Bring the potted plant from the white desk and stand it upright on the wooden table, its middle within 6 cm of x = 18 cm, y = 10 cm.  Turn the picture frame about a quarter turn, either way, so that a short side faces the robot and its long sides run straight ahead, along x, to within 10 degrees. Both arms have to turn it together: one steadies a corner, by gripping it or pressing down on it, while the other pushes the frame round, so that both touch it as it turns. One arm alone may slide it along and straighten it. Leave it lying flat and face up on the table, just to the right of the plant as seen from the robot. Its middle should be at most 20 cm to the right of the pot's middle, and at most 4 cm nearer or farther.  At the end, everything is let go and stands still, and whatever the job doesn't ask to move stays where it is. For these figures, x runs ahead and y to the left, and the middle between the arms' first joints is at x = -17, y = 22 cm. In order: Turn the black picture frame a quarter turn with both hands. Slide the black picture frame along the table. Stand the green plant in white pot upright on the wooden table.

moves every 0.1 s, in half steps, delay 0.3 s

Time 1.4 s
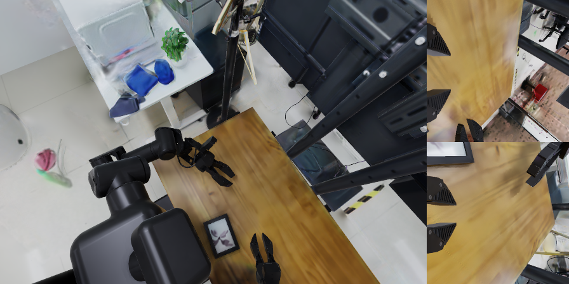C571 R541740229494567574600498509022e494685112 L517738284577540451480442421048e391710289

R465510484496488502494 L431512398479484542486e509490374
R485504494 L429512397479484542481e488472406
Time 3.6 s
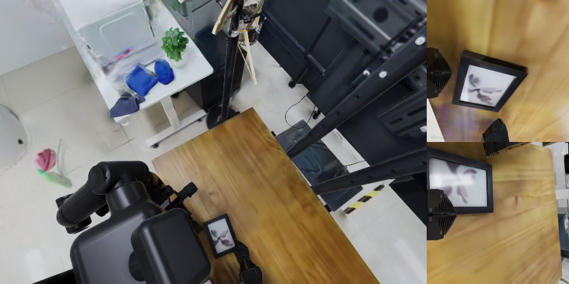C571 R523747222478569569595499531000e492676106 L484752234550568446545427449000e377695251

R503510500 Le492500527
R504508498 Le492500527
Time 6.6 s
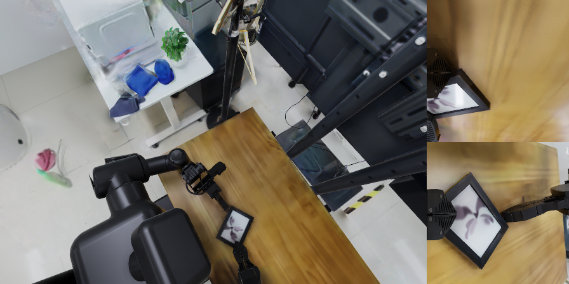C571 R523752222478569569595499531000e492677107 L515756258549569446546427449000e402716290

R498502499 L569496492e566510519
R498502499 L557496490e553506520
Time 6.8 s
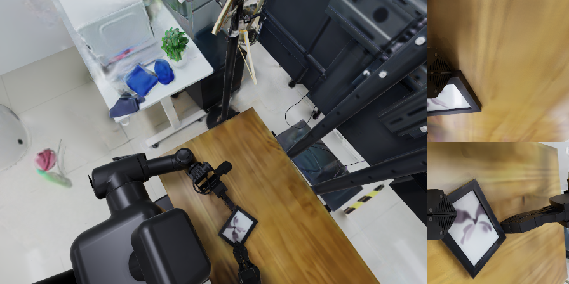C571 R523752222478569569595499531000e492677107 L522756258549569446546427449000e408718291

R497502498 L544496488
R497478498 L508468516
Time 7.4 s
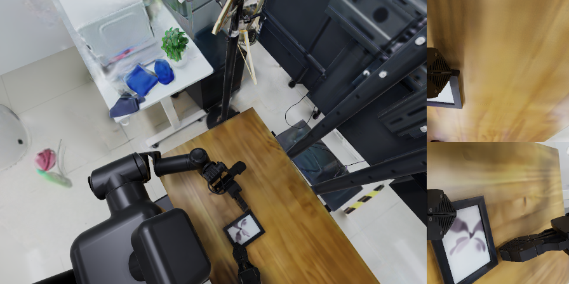C571 R522751220477570567595501531000e491676106 L534752259548568445546427450000e420720296

R500488507
R501488508
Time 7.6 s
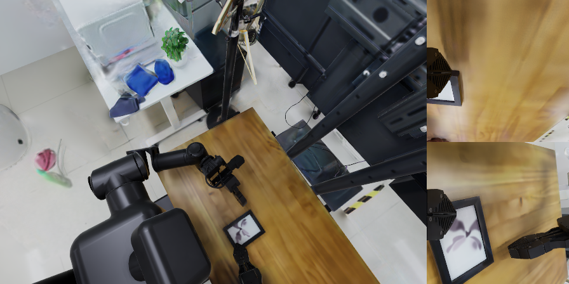C571 R522748220477570567595501531000e491675106 L533749263549568446546427449000e419719299

R501488508
R502490507
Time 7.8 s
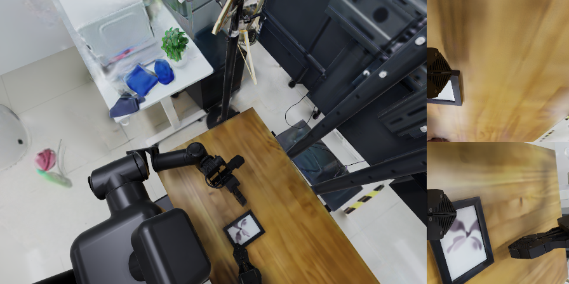C571 R522748220477570567595501531000e491675106 L533748263549568446546427449000e419719299

R502494504
R500496503
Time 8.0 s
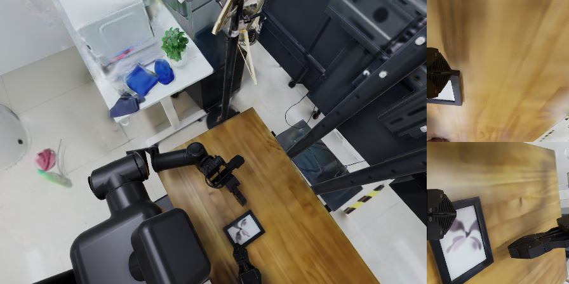C571 R522747220477570568595501531000e491675106 L533748263549568446546427449000e419719299

hold
hold
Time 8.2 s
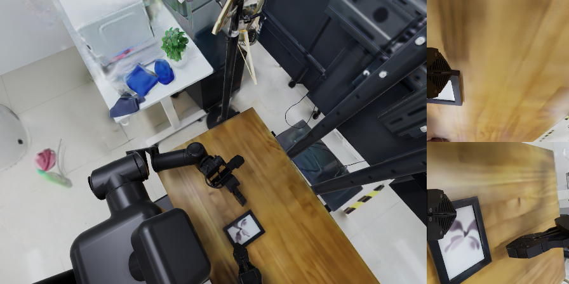C571 R522747221477570568595500531000e490675106 L533748263549568446546427449000e419719299

hold
hold
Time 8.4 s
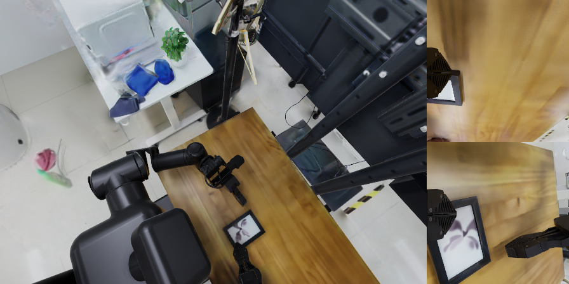C571 R522746221478570568595500531000e490675106 L533748263549568446546427449000e419719299

R497502520492496497514 L494492518504498501514
R494506541485494494512 L487482538507494500508
R490502570478486489531 L474464571514488501515
R486502589472482484525 L465454594519484502510
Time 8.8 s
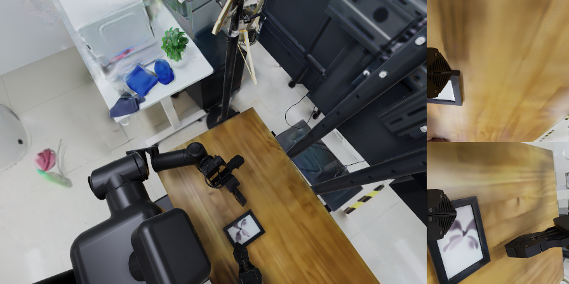C571 R522747221478570567595500531001e492676106 L532748263549569446546427449001e418718299

R487498600470478480539 L461446608522482501521
R487500610466476479529e671600715 L457446610523480502516
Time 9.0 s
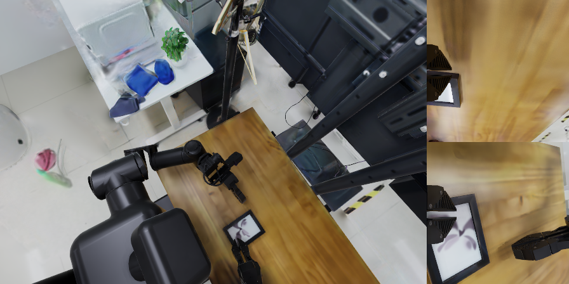C571 R522748226478576562595501533012e501679109 L530746268550571450548429448008e416717301

R487500615463476480537e671576753 L455448614524480501524
R490502617464470478526e659540761 L455452614524482501517e439444554
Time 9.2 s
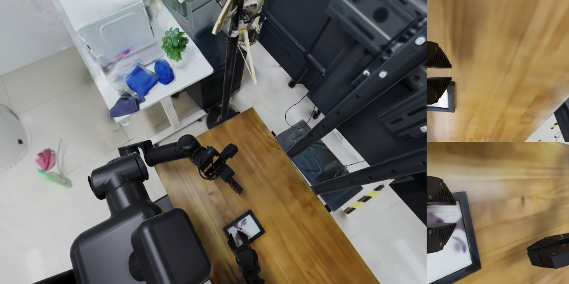C571 R520749232478581554593501537032e513686117 L526741278552574458551434446016e412715304

R498500586473474480516e619510699 L473472570514488501511e457452548
R507496550485482484506e573492622 L492492521504496501500
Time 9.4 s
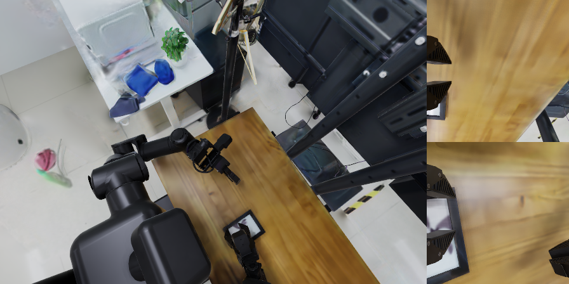C571 R519750239478586546592502540053e523694130 L522736290554578468556439444029e407712307

R508494519496494492500
R504502498
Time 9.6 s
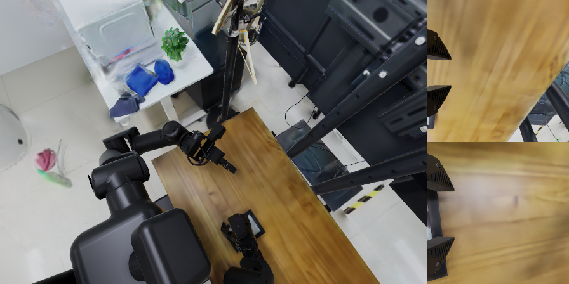C571 R517751248478590537589502546070e533698147 L518731300555580477559443443040e402707312

R502504497
R501504498
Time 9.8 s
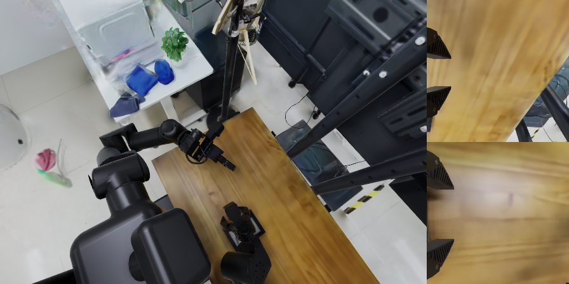C571 R518750252481593532586500551073e540697158 L517731302555581479560444443042e400705314

R500504497
hold
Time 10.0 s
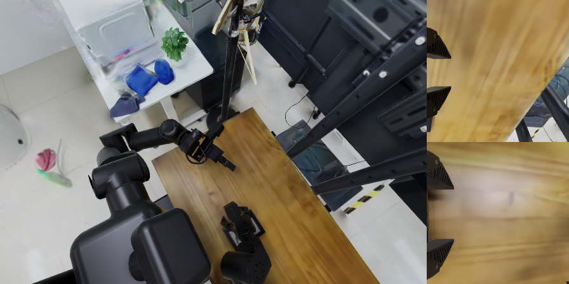C571 R518750252481593532586500551074e540697158 L517731302555581479560444443042e400705314

hold
hold
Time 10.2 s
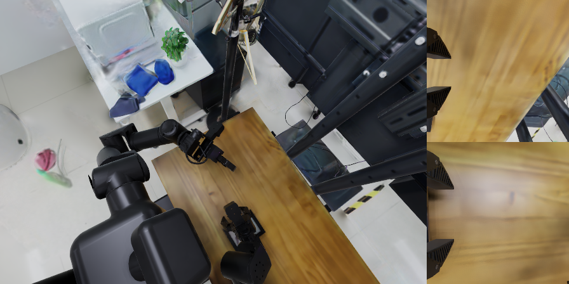C571 R518750252481593532586500551074e540697158 L517731301555581479560444443042e400705314

hold
hold
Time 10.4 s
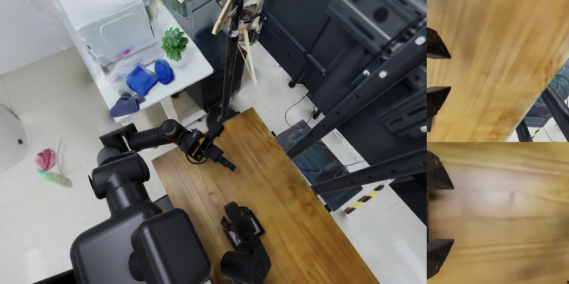C571 R518750252482593532586500551074e540698158 L517731301555581478560444443042e400705314

R499516502503500502500 L492492521504496501505
R498530503505500504500 L482486541510494500505
R500540500505502504500 L468478576517488500513
R500538500506502505500 L457474598520484503510e452452521
R508524483 L449472612525480504516e446448519
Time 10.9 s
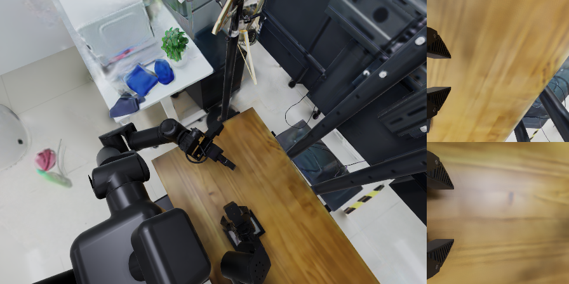C571 R518752253480592533586500551074e538698156 L516730304555581481561445443044e399704314

R517510468 L444474615525480504512
R536500459 L443478617526480502515
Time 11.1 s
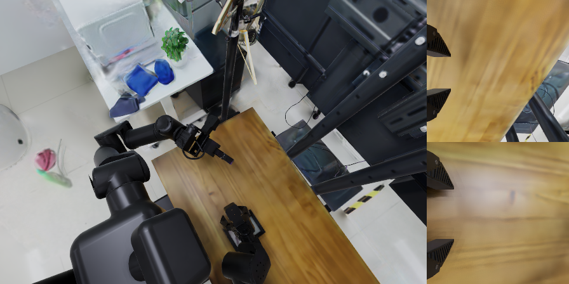C571 R517756254479591536586500551074e535700153 L513728312556582488564448443051e396702315

R548498453 L442482621528478503510
R562498444 L440488617526476505513e465480484
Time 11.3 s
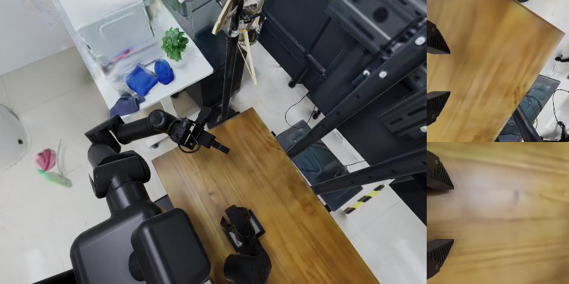C571 R518758251478591536586500550074e534699149 L508725324555583499568454443059e391697317

R568500439 L437490618525476504509e466482482
R574500435 L437494615525478504513
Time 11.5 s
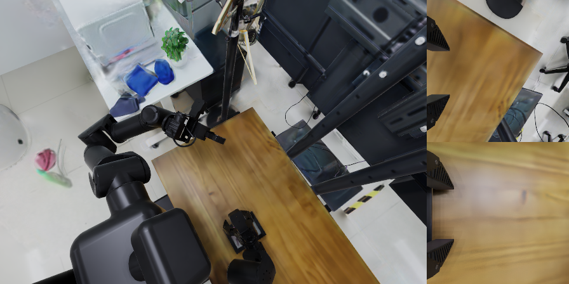C571 R522758248478590537586501551074e533697144 L503723336555583511572460444067e387695315

R574500435 L435494616525478504509
R574500435 L437494615525478504513
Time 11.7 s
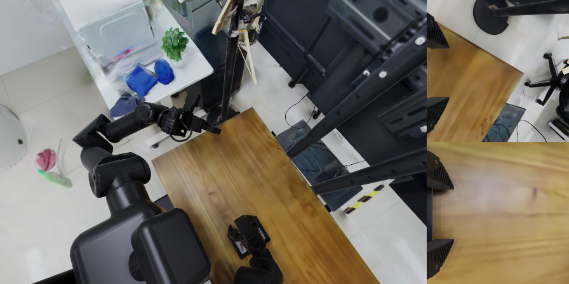C571 R527758242478590537586501551074e533692137 L497721348552582523577466446074e384694313

R572500437 L437494615525478504509
R561502448 L438494613525478504513
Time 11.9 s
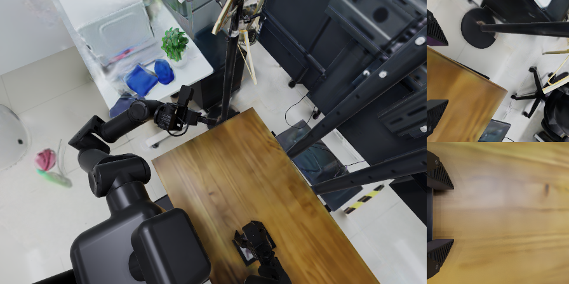C571 R534757236478590537586501551074e533687131 L491721360549580535582472450081e382693311

R550502457 L437494615526478502509
R522476481 L439494612526480502513
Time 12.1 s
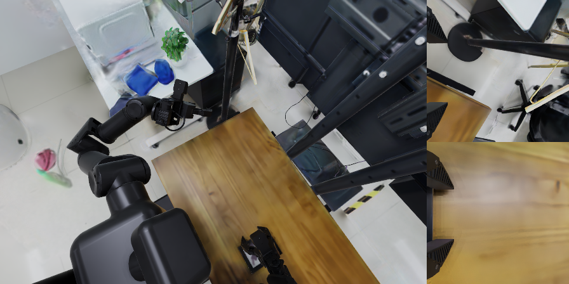C571 R541757230477590537586501551074e533681126 L484720372545577546586477454087e381694309

R506452499 L437494610523478502509
R508428499501500498507 L437494610523478502509
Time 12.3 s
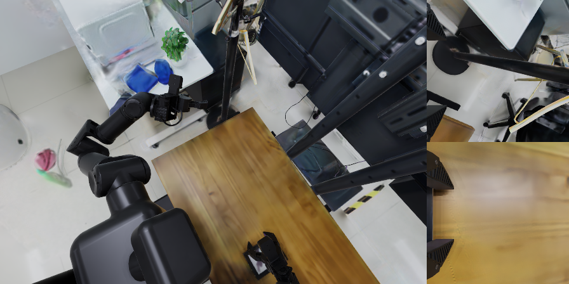C571 R546757226478590537586501551074e533676123 L478719384540572557589483458094e381695308

R525418484502500497507 L437496610523480502505
R553424450501500496518 L439500609522480501500
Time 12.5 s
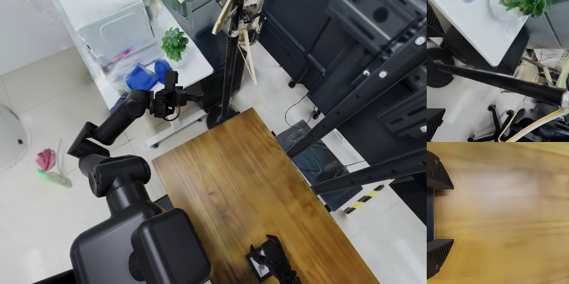C571 R548755224478591536587501550074e534673121 L472719395535567566592487464101e381696307

R564438428498498496515 L439502609520480503500
R553466442495500496511e523334502 L463504562512488501500
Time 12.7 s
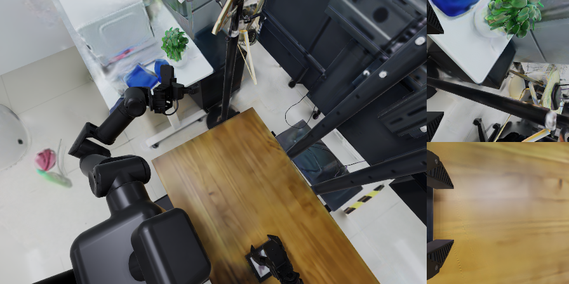C571 R548747223478590537587501550077e535668120 L466717407529560574595491470106e382696307

R548472443495500496515e508364519 L463504562512490501500e517510508
R547460438498500499511 L449500592520486503500
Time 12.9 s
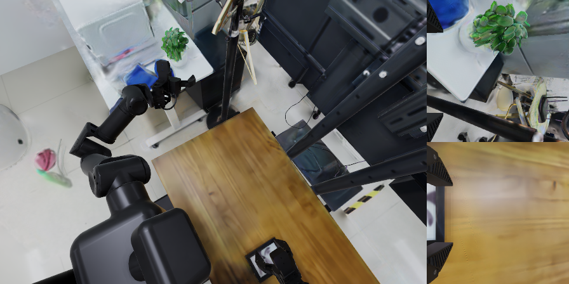C571 R553740219478590538587500550086e537655117 L459717419523554581597494476107e383696308

R558462439495502496513 L443504600519482502500
R540472460498500499508 L450506590516484502500
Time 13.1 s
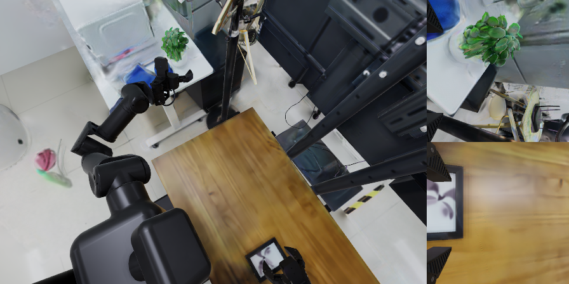C571 R557736213478590537586500550094e538637118 L455717426520550584598496480107e384697309

R518486483 L464504565512488501500
R509494494 L476506542507492500500
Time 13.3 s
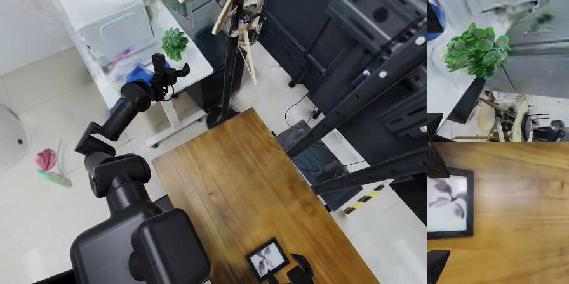C571 R562732207478591537586500550102e537627119 L450716436514543589599498485107e386698311

L490504520
L496502505
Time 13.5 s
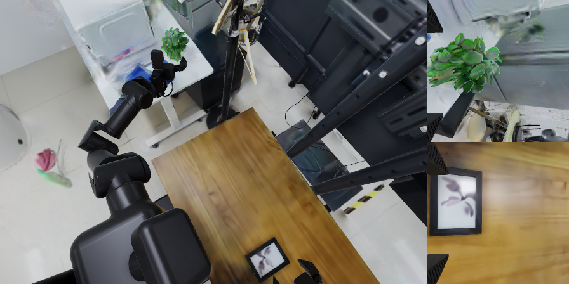C571 R565730204478591536586501550107e536624119 L445717444509538592600499490107e389698313

hold
hold
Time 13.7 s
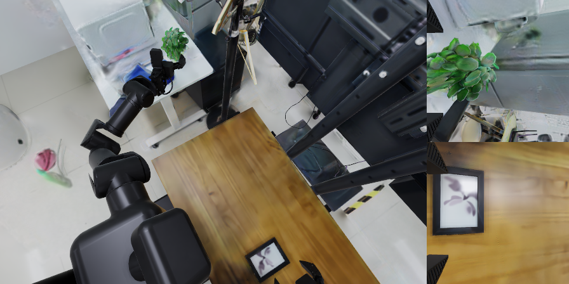C571 R566730203478591536586501550108e536623119 L443717447508536593600500492107e390698315

hold
hold
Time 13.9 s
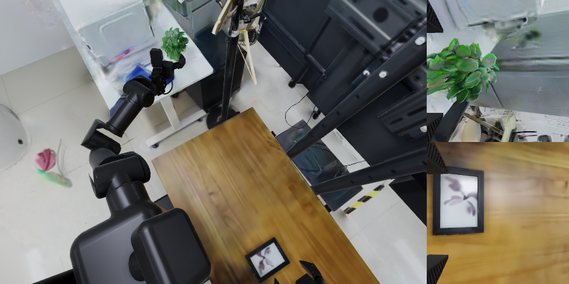C571 R566730203478591536586500550108e536623119 L443717448507536593600500492107e390698315

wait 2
L500512520
L498526539
L502534551
L502536557
L504530558
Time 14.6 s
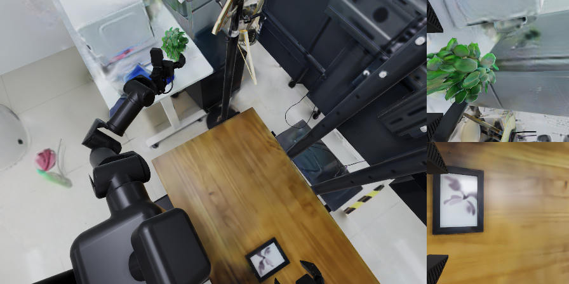C571 R566730204479591536586500550108e536623119 L443718451507535593600500492107e391698316

L504526555
L503522550
